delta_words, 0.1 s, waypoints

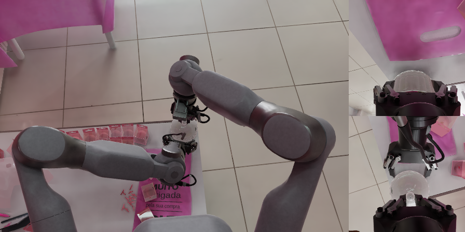R 29 1011 468, 1 100 1, -98 1 19, 17. L 21 1088 440, 14 77 62, -97 -1 23, 78. Camera 1116, -1 90 44, 100 1 0

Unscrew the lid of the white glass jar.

R left 2 down 2 near 3 tipnear 1 ccw 4 close 17 L up 1 away 2 tipaway 0 close 8
